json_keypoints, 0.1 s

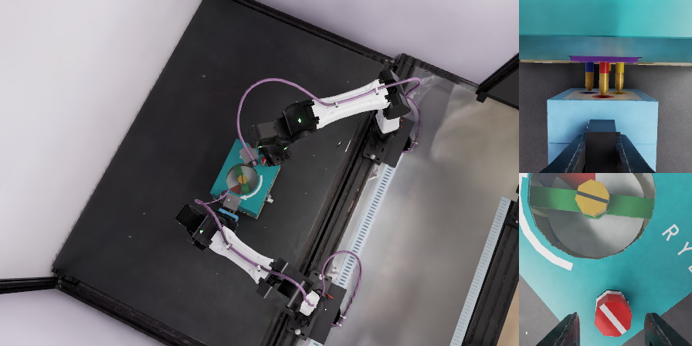R 307 -19 175, 21 28 -94, 80 -60 0, 35. L 345 189 76, 1 -34 -94, -100 -3 0, 14. Camera 192 275 1369, 9 -20 -98, -90 -43 0
{"right": {"points": [282.1, -51.9, 288.0, 285.2, -2.1, 175.5, 328.9, -34.9, 175.5]}, "left": {"points": [344.2, 229.9, 189.0, 328.2, 188.3, 76.3, 362.1, 189.2, 76.3]}}

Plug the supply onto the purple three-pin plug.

{"right": {"points": [282.1, -52.0, 288.2, 285.3, -2.1, 175.8, 329.0, -34.8, 175.8]}, "left": {"points": [344.2, 223.9, 189.6, 334.9, 180.3, 77.7, 354.9, 180.5, 77.8]}}
